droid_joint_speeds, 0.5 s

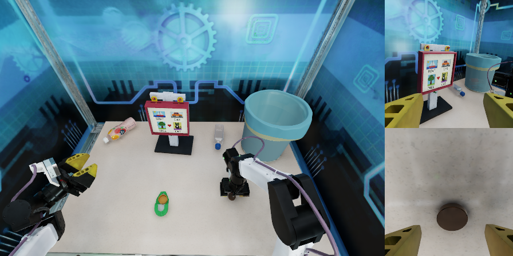R joints 15 106 66 -51 1 16, 306 -220 30, 0 -1 -100, 0 -100 1, 59. L joints 28 61 19 76 66 -39, 275 276 318, 73 -65 22, -68 -73 12, 57. Camera -42 -63 807, 69 3 -72, 2 -100 -1

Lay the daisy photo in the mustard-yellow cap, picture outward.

[0.00, 0.00, 0.00, 0.00, 0.00, 0.00, 0.36, 0.00, 0.00, 0.00, 0.00, 0.00, 0.00, 0.38]
